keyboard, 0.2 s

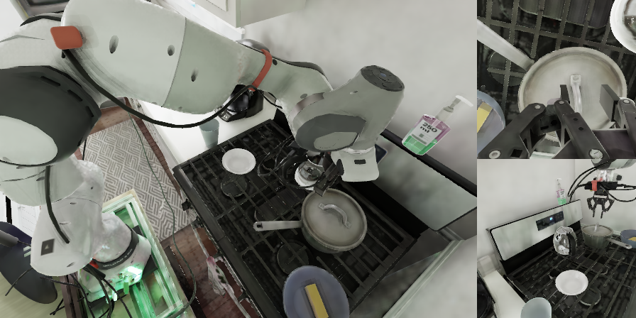R 238 538 331, 3 100 4, 67 -5 74, 39. Camera 793, 0 78 62, 100 0 0

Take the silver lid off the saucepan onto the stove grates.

> d20 f2 s13 e3 j1
